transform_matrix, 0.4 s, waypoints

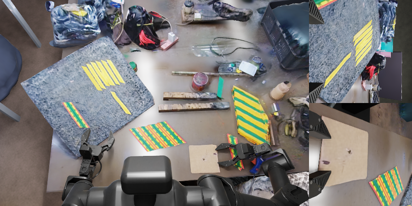R 231 -392 16, -4 77 -64, 100 5 1, 67. L 373 242 138, 95 -12 -28, -13 -99 0, 108. Camera -18 -29 1301, 41 -1 -91, -3 -100 0
right matrix: -0.036 0.999 -0.036 0.231 0.639 0.051 0.768 -0.392 0.768 0.005 -0.640 0.016; gripper: 0.067
left matrix: 0.275 -0.125 0.953 0.373 -0.035 -0.992 -0.120 0.242 0.961 0.000 -0.277 0.138; gripper: 0.108

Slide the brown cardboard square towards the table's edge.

right matrix: -0.041 0.999 -0.031 0.233 0.640 0.050 0.767 -0.401 0.767 0.012 -0.641 0.015; gripper: 0.066
